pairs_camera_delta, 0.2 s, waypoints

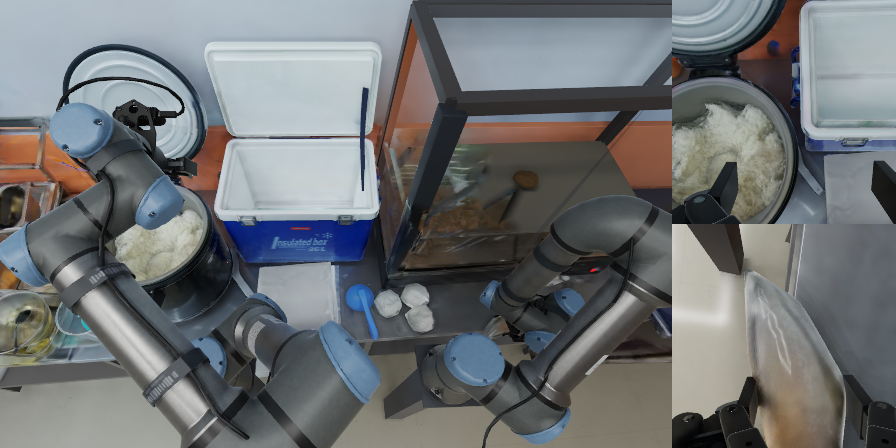R 575 351 1228, -21 46 86, -23 -88 41, 59. L -372 -112 794, -6 6 100, 100 0 6, 88. Camera 1234, 2 -54 -84

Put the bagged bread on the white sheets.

R: position x=+0 y=+0 z=+1 rotation rx=+2.1 ry=-1.9 rz=-1.6 grip=+1
